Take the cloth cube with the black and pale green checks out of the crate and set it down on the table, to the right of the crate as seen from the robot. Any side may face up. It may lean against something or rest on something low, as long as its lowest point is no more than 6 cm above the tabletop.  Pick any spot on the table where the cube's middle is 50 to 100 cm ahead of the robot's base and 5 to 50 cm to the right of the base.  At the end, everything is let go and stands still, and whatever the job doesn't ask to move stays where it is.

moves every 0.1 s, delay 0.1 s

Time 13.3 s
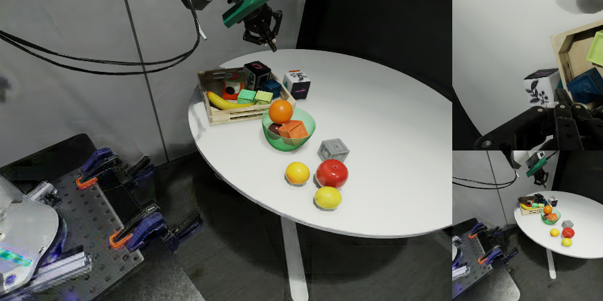C547 R539579429558581498420558512000e448470340

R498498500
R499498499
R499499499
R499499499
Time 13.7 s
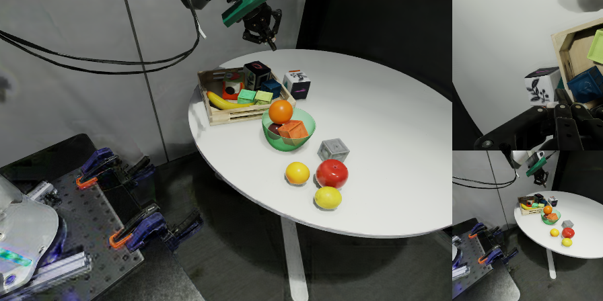C547 R539579429559581498420558512000e448470340

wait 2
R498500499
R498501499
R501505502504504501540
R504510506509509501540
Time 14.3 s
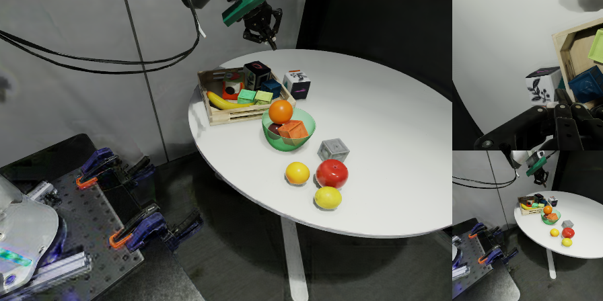C547 R539578429558581498420558513004e448470340

R508515510513514502540
R511520513516517502540
R513523516517518501540
R516525520517518501540
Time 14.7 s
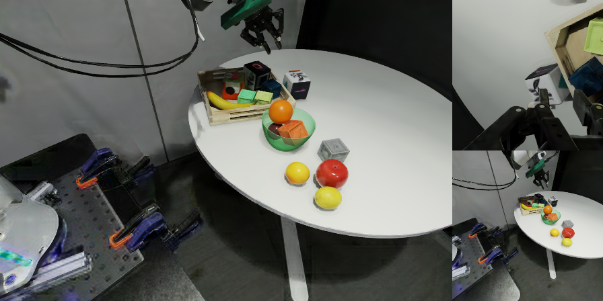C547 R540581430556583501422553533043e449472341

R517525522517518500540
R518525523518519500535
R519524522518519500526
R519524522518519500516
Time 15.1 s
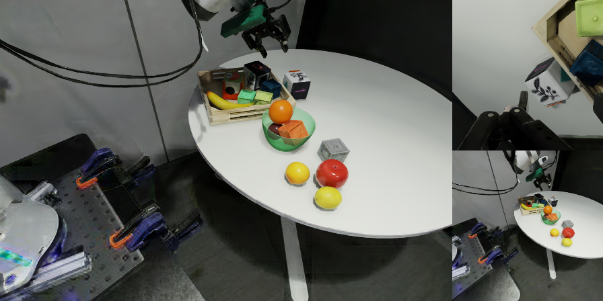C547 R543587433556583504430544556082e451477344

R519524521517519501506
R519525521517519501500
R519525521517518500500
R519526520518518500500
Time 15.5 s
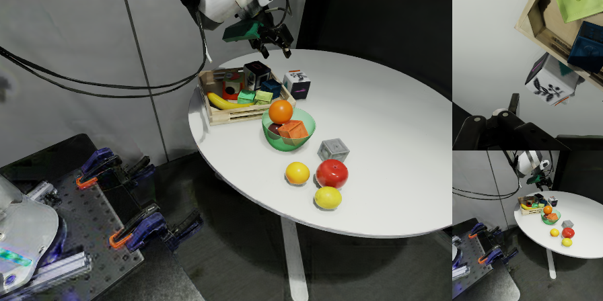C547 R546591437555583507442532575088e453483347

R519527519518518500500
R519527518517519500500
R519525517516518500500
R517523517514516500500
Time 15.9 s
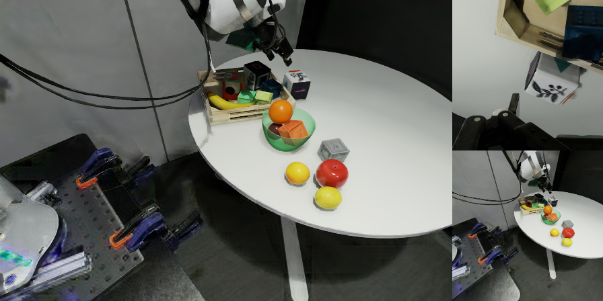C547 R550597439556582511458517589088e454489349

R515521516513513500500
R512517513509508499500
R511515511507507499500
R510515509506507499500
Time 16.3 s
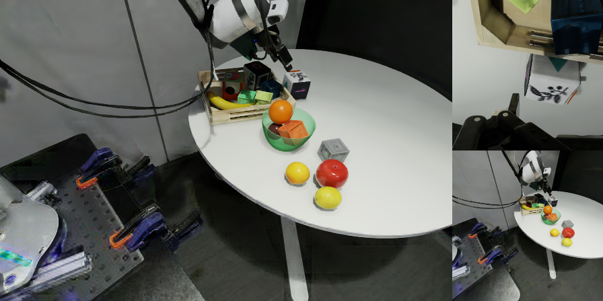C547 R553600441557581513468507594088e455494351

R510515509507507499500
R510516509507507499500
R509516509507507500500
R508515508505505500500
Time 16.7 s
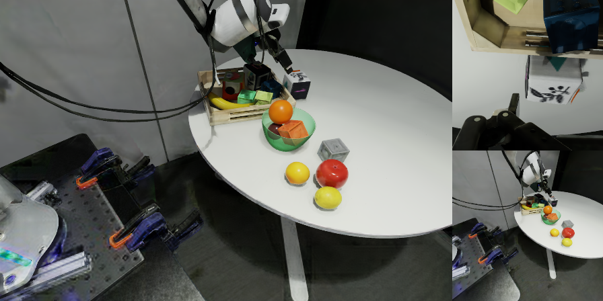C547 R555602442557581514476501597088e455496352

R506512507503503499500
R505510507
R504509506
R503509506
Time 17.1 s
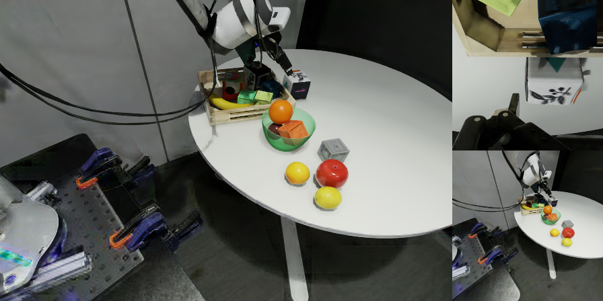C547 R555603443558580514478499597088e456498353

R503509505
R503509504
R503506503
R502503502
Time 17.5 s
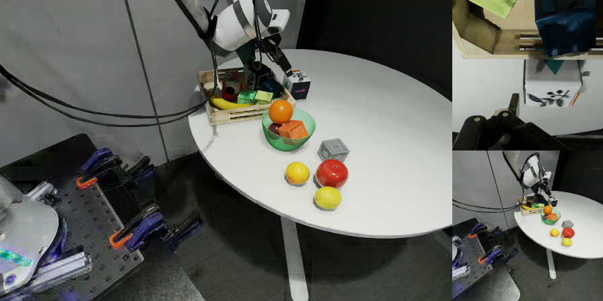C547 R556605444558580514478499597088e456500353

hold
R500498500
R500498499
R499498499
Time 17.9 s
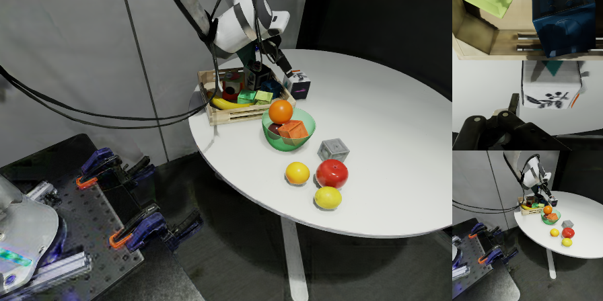C547 R556605444559580515478499597088e456501353

R499499498
R499499498
R499499498
R499499498
R499499498
R499499498
R499499498
R499499499
R498499499
R498499499
R498499499
R498499499
R498500498
R498500498
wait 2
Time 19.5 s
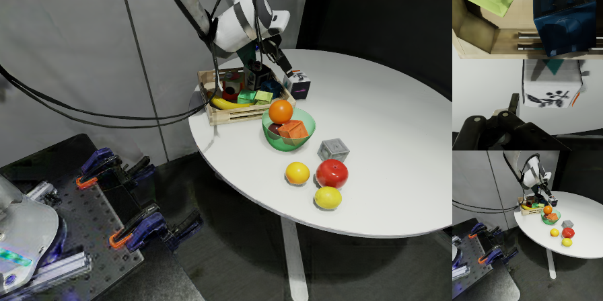C547 R556605444558580514478499597088e456501353

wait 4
R502503501
R503506501
R504508501500499501500
R505511501
R507513501
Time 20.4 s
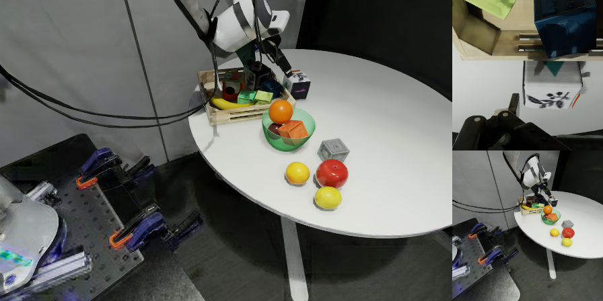C547 R556605444558580514478499597088e456501353

R508514502
R509515503
R511515505
R512514507
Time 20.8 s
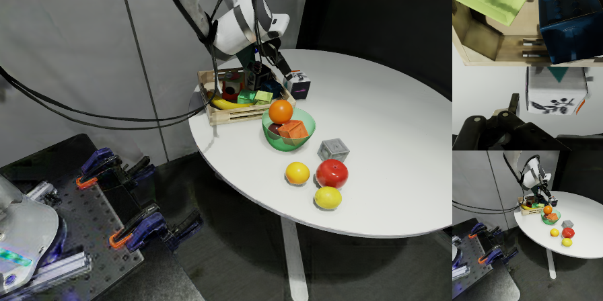C547 R556608442558581513478500598088e456502353

R513514509
R514514509
R514514509501498501500
R514514509
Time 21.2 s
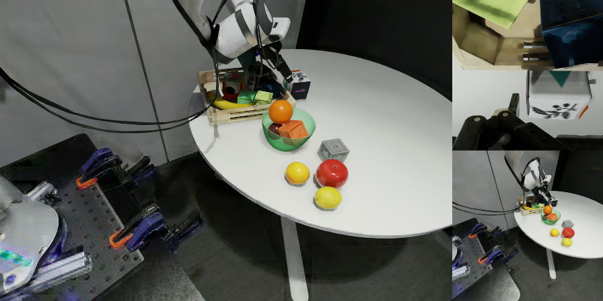C547 R557610443558580513478499598088e457504353

R514514509
R514514508
R514515508
R514515507
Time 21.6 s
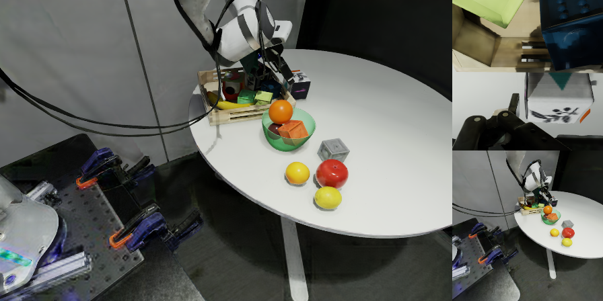C547 R559612443558580514477499597088e459508353

R513515507
R513515506
R513515506
R513515506
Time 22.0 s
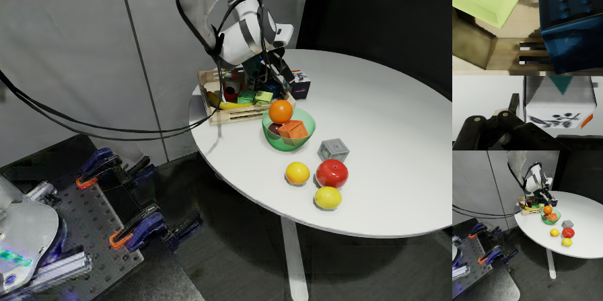C547 R561615444558580515477498597088e460512353

R514515505
R514515504
R513515504
R513515503
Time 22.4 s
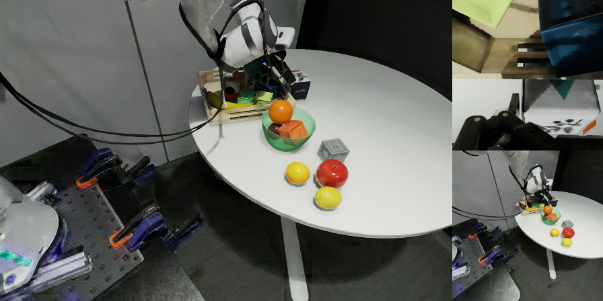C547 R562617445558580515477498597088e461516353

R513515503
R513514502
R511512502
R509510501
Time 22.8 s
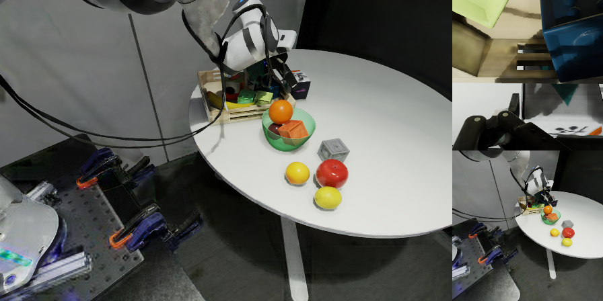C547 R564619445558580515477498597088e461519352

R507508501
R506507501
R506507501
R506507501
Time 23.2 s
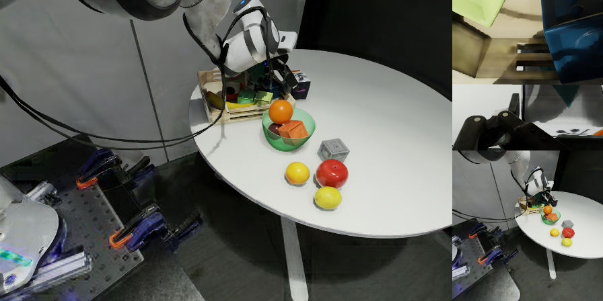C547 R565621445557581514477499597088e462522352

R506504502
R506499504
R506493506
R504491506
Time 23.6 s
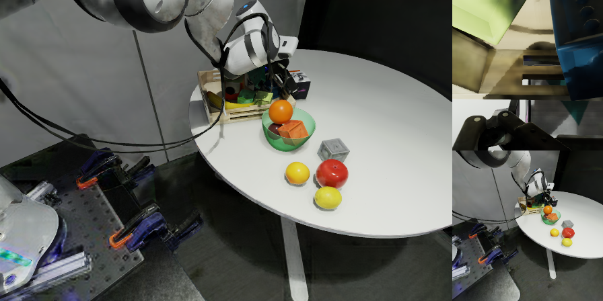C547 R566623444556581514477499597088e462525351

R502492505
R500495502
hold
R498501499
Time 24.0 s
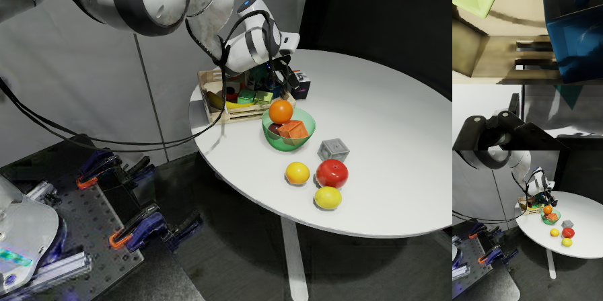C547 R567621446557581515477498597088e462525351

R498502499
R498501499
R498501499
hold
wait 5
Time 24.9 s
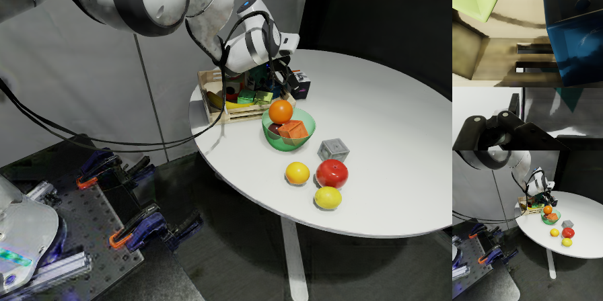C547 R566621446557581515476499597088e462526351

hold
R500498499
R501498499
R501498499500500500460
R501498499501500500460
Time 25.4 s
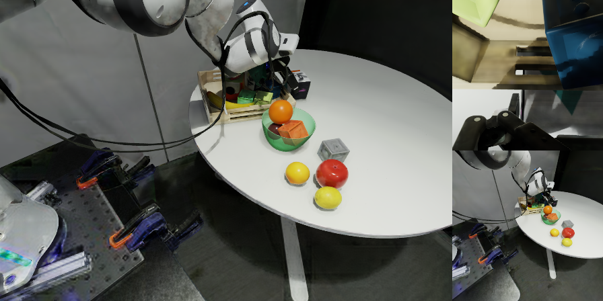C547 R566622446557581515476499597084e462525351

R501498499501500500460
R501499499500500500460
R500499500501500500460
R500499501501500500460
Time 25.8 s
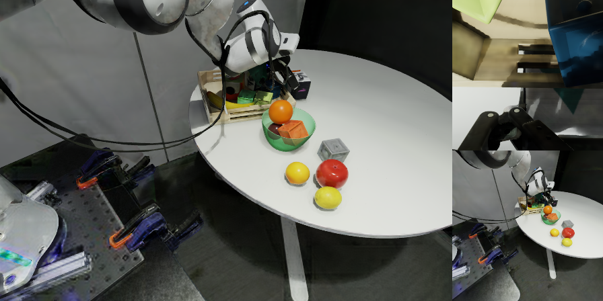C547 R566621445557581515476499597072e462525351

R500499501501500500460
hold
hold
hold
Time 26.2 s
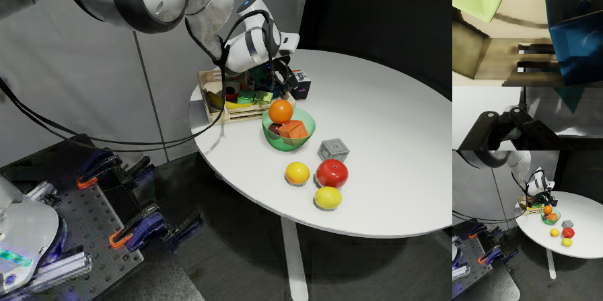C547 R566621446557581515476499597072e462525351

hold
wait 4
R500492500
R500484500
R501469499
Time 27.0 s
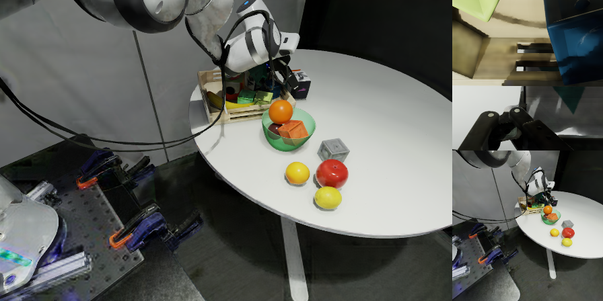C547 R566620446557581516476498597072e462522351

R501456497
R507447484
R512443470
R517457458
